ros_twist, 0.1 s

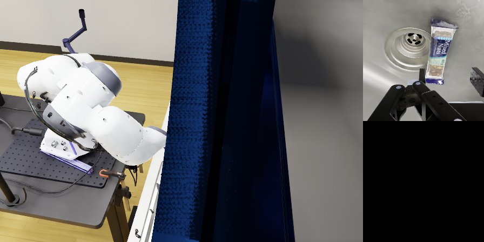R 592 -175 148, 30 28 -91, -73 68 -4, 64. Camera 572 -828 1223, -13 73 -68, 98 18 0

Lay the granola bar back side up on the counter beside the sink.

twist: {linear: {x: -0.001, y: 0.002, z: -0.094}, angular: {x: -0.01, y: 0.00, z: -0.14}}
gripper: {position: 0.064}
